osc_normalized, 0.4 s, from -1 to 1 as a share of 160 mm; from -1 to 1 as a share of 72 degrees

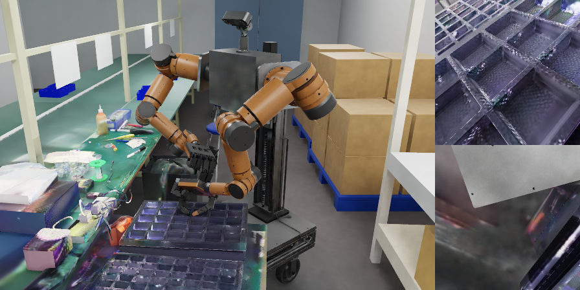R 277 6 -37, 11 2 -99, -83 -54 -10, 55, tips -96 -74 149, -108 -131 154, -82 -146 151, -38 -91 41, -19 -109 34. L 453 123 -111, 41 19 -89, 63 -76 13, 7, tips -99 83 140, -86 100 139, -51 98 130, -37 91 41, -19 109 34. Base. Camera 1283 1381 766, -58 -74 -34, -78 62 0

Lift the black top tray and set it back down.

[-0.048, -0.052, 0.019, 0.000, 0.000, 0.000, 0.28, 0.000, 0.000, 0.000, 0.000, 0.000, 0.000, 0.000, 0.000, 0.000, 0.000, 0.000, 0.000, 0.000, 0.000, 0.000, -0.011, -0.051, -0.098, -0.001, 0.002, 0.004, 0.92, 0.000, 0.000, 0.000, 0.000, 0.000, 0.000, 0.000, 0.000, 0.000, 0.000, 0.000, 0.000, 0.000, 0.000, 0.000, 0.000, 0.000, 0.000]
